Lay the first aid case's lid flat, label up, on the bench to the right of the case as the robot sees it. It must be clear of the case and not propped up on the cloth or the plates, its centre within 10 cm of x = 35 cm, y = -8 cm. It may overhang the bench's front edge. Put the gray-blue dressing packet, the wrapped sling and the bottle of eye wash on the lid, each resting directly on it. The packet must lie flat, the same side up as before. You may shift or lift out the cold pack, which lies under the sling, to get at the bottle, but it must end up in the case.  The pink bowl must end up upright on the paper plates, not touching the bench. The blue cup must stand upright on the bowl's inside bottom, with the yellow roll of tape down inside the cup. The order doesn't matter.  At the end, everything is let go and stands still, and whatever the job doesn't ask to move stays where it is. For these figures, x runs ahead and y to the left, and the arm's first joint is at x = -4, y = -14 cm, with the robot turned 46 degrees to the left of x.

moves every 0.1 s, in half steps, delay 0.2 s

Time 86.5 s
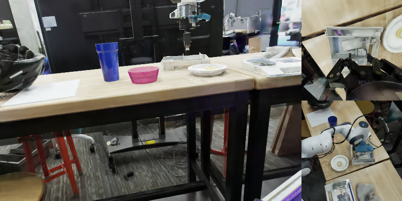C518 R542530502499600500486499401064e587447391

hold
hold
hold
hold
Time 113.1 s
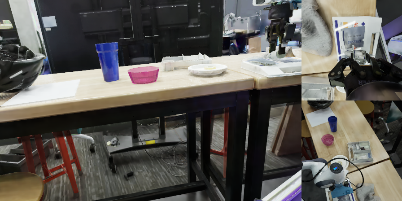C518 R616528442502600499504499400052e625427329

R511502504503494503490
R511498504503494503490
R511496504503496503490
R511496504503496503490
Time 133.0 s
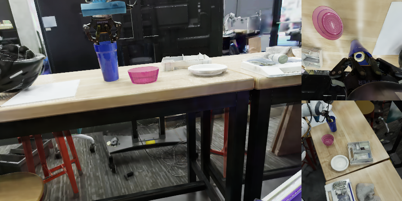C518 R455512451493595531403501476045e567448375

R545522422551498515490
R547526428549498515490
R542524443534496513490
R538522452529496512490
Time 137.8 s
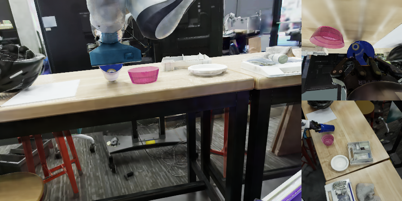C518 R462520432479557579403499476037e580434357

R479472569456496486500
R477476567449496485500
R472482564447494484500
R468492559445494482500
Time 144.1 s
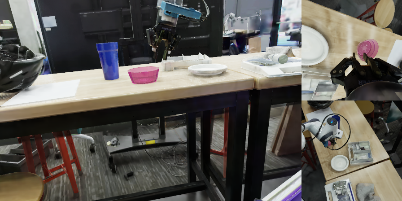C518 R507524443476597490410474465037e597429360

R497498503
R497498503
R497498503
hold
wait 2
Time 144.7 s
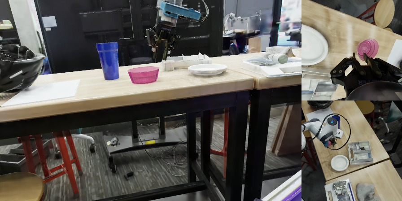C518 R506524444476596490410474465037e597429361

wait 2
R495518497
R492534494
R490538494
R492542494
R494540493
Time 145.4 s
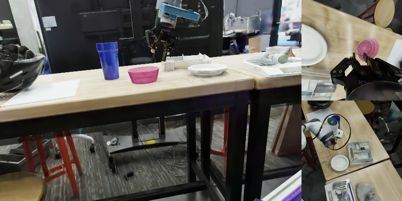C518 R505526444476596490410474465037e597430362

R498534492
R500526492
R500522490
R500520490
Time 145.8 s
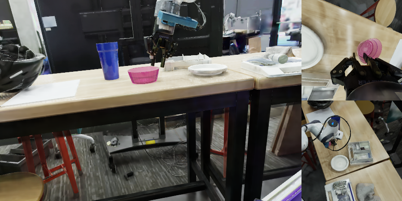C518 R504531444476596489410473465037e595431364

R500522490
R500522490
R502522491
R502516491
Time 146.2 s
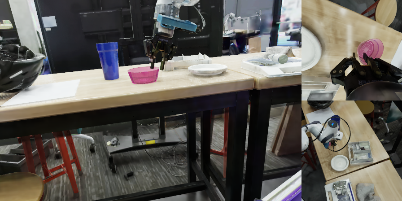C518 R503534443476596489410473465037e594431365

R504512493
R504506493502500500463
R504504493502500500463
R504504493502500500466
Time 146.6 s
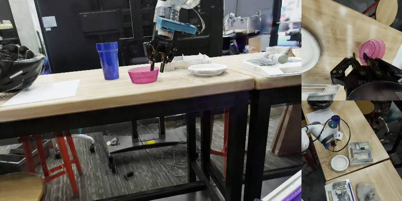C518 R503535443476596489410473465035e594431366

R504504491502500500476
R504504491502500500485
R504502493502500500494
R504500493
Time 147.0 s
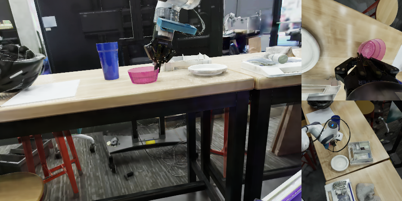C518 R502536443475596490410473465004e594431366

R507500494
R507500494
R505500497
R504500499
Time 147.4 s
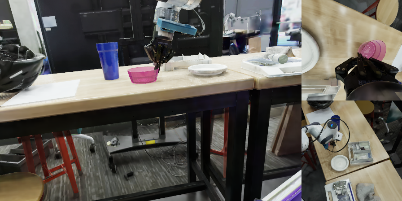C518 R502536442475596490410473465003e594431365

hold
hold
hold
hold
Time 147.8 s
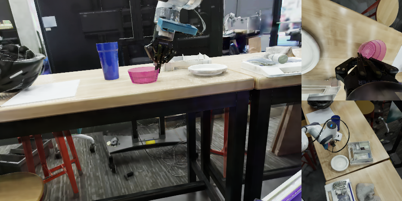C518 R503536442475596491410474465003e595431364

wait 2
R509466504
R516434507
R546412512
R574398518
R592420524
R600446524
R597474521
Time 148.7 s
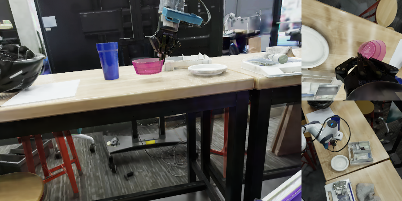C518 R510527444476597492410474466003e598429360

R570490508
R567492507497496503497
R569490506497496503497
R581486512497496503497
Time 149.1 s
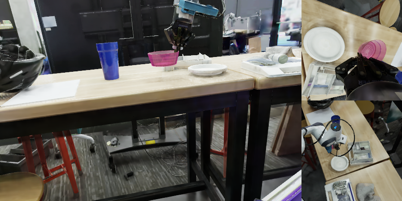C518 R524523449477597492409476466003e602427356

R565486507497496503497
R568484509497496505497
R572484510497496505497
R581486512497496505497
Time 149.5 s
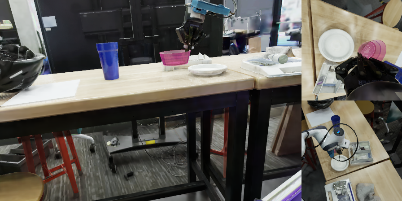C518 R535523452478597492409476466003e604427354

R565486507497496505497
R566486509497496505497
R568484511497496505497
R579484514497496505497
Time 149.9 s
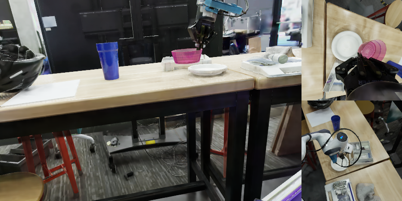C518 R547523455478597492409476466003e607426353

R564484512
R562498510
R556510510
R551516509
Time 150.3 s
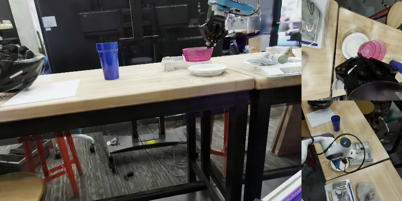C518 R558523458477597491409475466003e608426353

R541514509
R525518509
R510522508
R500524508
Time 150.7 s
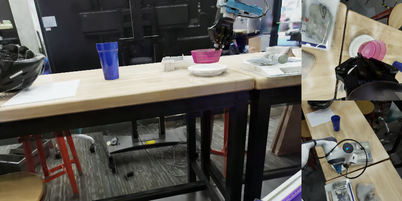C518 R566525458477597490409475466003e609426353

R497524513
R495522515
R493516516
R493514516
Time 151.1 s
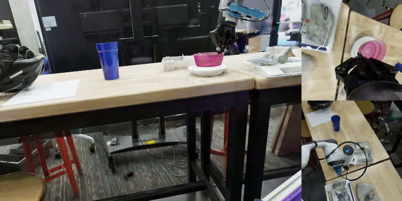C518 R568529457477597489409475466003e609426353

R493514514
R491516514
R491512514
R489508515
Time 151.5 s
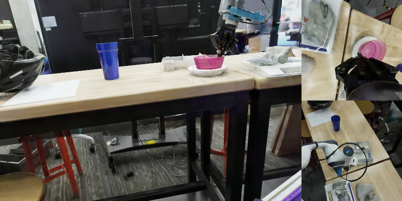C518 R568532457478597489409475466003e609426354

R489502515
R489500515
R489500515
R489500515
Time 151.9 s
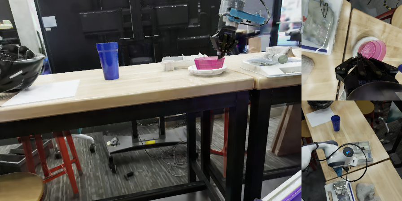C518 R568533457478597489409475465003e609426355

R491500512
R492498510
R494498508
R496498507
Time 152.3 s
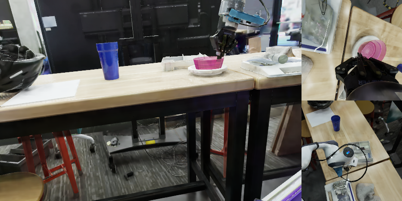C518 R568533458476597490410474465003e609427355

R497498505
R499498504
hold
hold
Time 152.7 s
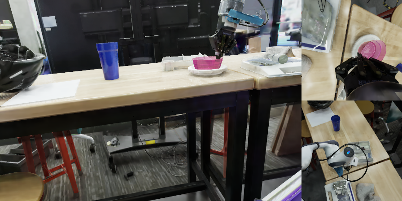C518 R567533459476597490410474464003e609427356

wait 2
R501498496
R501498496
R501498496
R501498496
R501498496
R501498496
R501498496
R501498496
R501498496
R501498496
R501498498500500500529
R501498498500500500529
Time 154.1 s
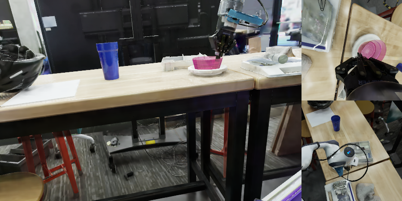C518 R567533460476597490410474464003e609427356

R501498498500500500527
R501498498500500500518
R501500498500500500509
hold
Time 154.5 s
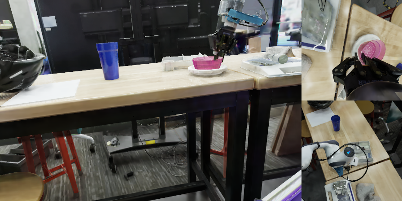C518 R567533459476597490410474464022e609427356

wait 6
R509470502
R516438507
R486410511503502497500
R457396516507504496500
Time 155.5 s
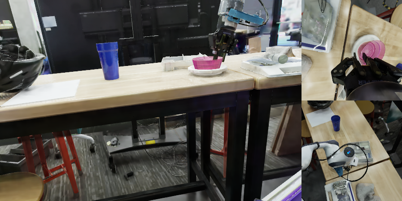C518 R567532459476596490410473465031e609427355

R427414515508506492500
R410438511508508490500
R403460508508510490500
R430478510504508491500
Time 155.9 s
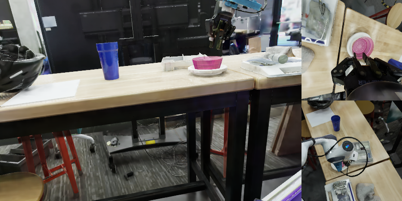C518 R562518460475596493410474464031e610426351

R432480516506510490500
R429478523508510492500
R414476526508512492500
R428484527508510492500
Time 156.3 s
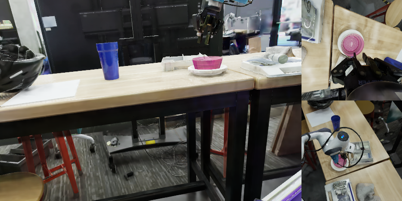C518 R551514458477597495409476465031e608426351

R422484528508510492500
R417482532508510492500
R405478532511510493500
R421484531509510494500
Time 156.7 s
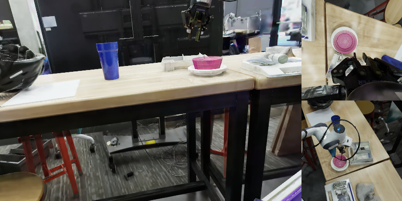C518 R540509458479598499408480467031e606426351

R417484530509510494500
R413482531509510494500
R401478531511510493500
R419484529509508496500
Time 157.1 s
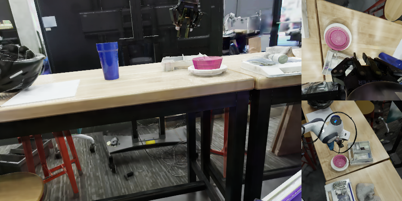C518 R530506458482598502407483469031e604427354

R414482528509510496500
R412482529509510496500
R400476529509512496500
R416484526507510496500
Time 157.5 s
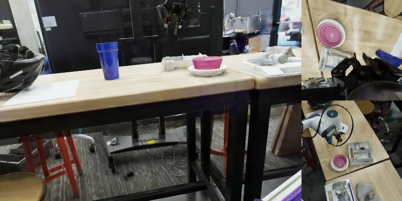C518 R519502459484598507406486470031e601428357

R411486523505508495500
R409488523505508495500
R397484524505510495500
R415490522503508495500
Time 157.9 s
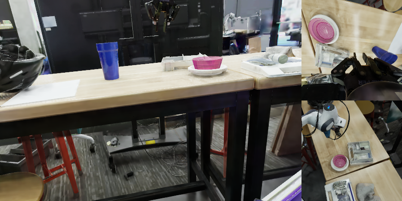C518 R508499460485598511405489472031e597429361

R410494521503508495500
R407498524503508497500
R393500525503508497500
R412502520501508498500
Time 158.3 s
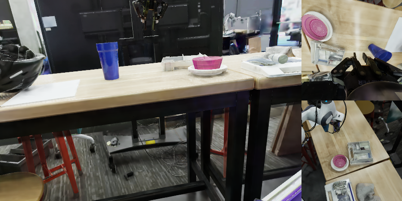C518 R498496461487598514404491473031e592432366

R406508522500506498500
R407512524500506498500
R403512525500506498500
R408514521502506500500
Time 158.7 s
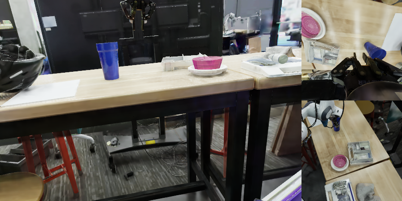C518 R486495461488598515404492474031e586436372

R417516521500506500500
R429516521500506500500
R441514520500506500500
R449512518500506500500
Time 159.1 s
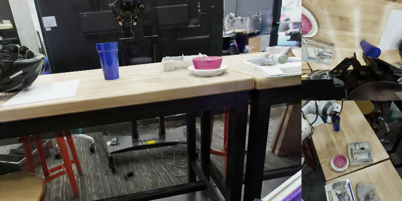C518 R476496462488598515404493474031e579442377

R455512517500506500500
R458510514502506500500
R460512513502506500500
R462512513502506500500
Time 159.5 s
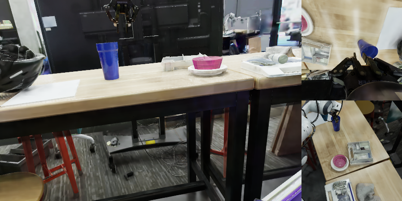C518 R471497463488598515404492474031e574446380

R464514513500506500500
R470514513500506500500
R476512512501506498500
R480512511501506498500
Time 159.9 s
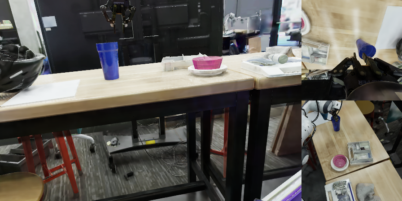C518 R468497463488598515404492474031e572448381

R484510510502506500500
R484510510502508500500
R486512509502508500500
R487512507
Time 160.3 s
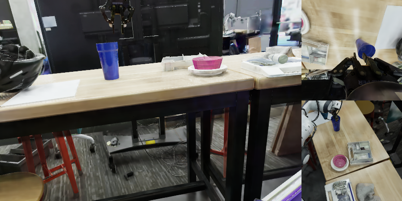C518 R467497464488598515404493474031e570450382

R489510505
R495504503
hold
R502496501
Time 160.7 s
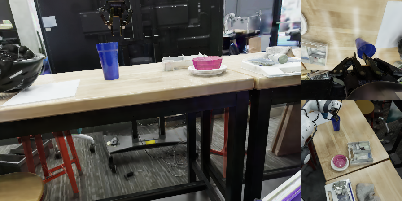C518 R465499465489598516403493477031e569452383

R504496499
R504498499
hold
hold
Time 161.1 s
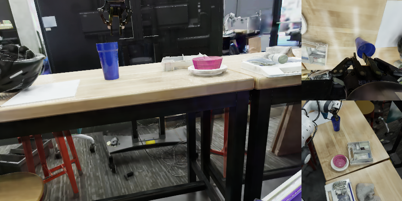C518 R465499465489598516403493477031e568452383

hold
hold
hold
hold
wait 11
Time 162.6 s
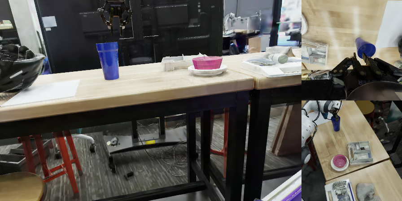C518 R465499465489598516403493477031e568452383

hold
hold
R495520503
R493536506
R491538506
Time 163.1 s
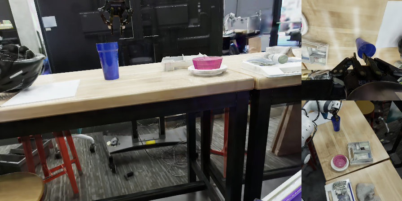C518 R466499465489598516403493477031e569452383

R490538509
R488534511
R488532511
R488524509
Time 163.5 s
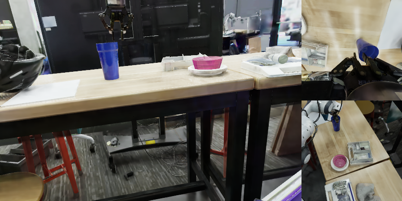C518 R466504465491598516403494477031e569452383

R486520509
R485518508
R483520508
R484522510
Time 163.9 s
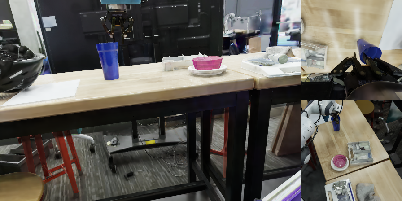C518 R466507465491598516403495477031e569452383

R484522510
R484518510
R483512508
R483508508
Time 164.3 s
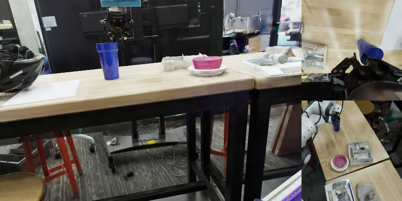C518 R466510466491598516403495477031e569452383

R483506508
R483506508501500504469
R483506508501500504469
R485506508501500504471
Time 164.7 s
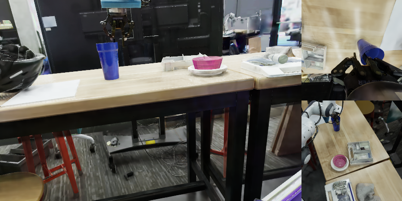C518 R466510466491598516403495477030e569452384

R487504505499500504481
R491502504499500502490
R494502501498500500495
R496502501498500500495
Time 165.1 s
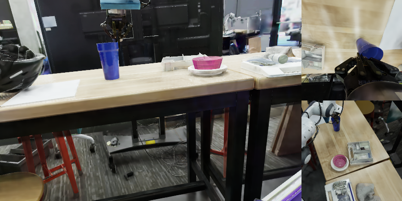C518 R464511467489598516403493477005e569452384

R496502501498500500495
hold
hold
R501500496
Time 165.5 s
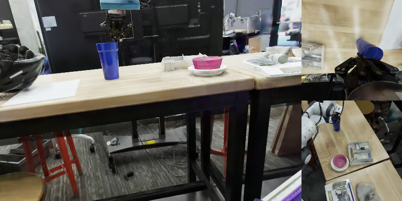C518 R464511467489598516403493477005e568453384

R501500496
R503500493
R503500493
R503500493
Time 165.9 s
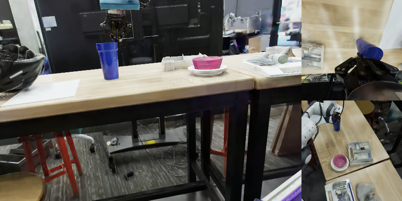C518 R464511467489598516403492477005e568453384

R503500493
R503500495
R503502495
hold
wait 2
